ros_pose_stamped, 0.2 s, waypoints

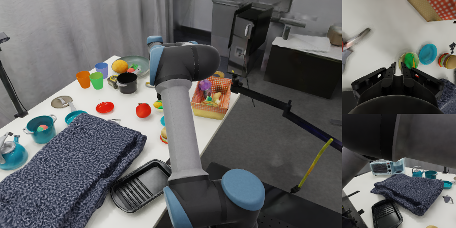R 580 -498 60, -18 19 -97, -67 69 26, 16. Camera -49 472 892, 38 -67 -64, -87 -50 0
pose: {position: {x: 0.5799, y: -0.4983, z: 0.0595}, orientation: {x: 0.372, y: -0.919, z: -0.122, w: 0.046}}
gripper: {position: 0.0158}

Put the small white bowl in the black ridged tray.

pose: {position: {x: 0.5783, y: -0.4955, z: 0.0503}, orientation: {x: 0.372, y: -0.919, z: -0.124, w: 0.047}}
gripper: {position: 0.0159}
